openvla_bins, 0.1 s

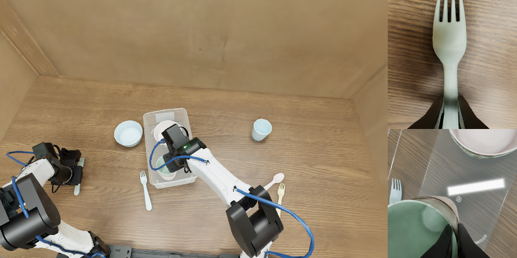R -72 118 861, -26 24 93, 86 -38 34, 6. L -462 196 918, -2 32 95, 100 -5 3, 14. Camera 924, 2 -48 -88

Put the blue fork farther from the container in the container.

128 128 128 128 128 128 0 128 128 127 128 129 128 0
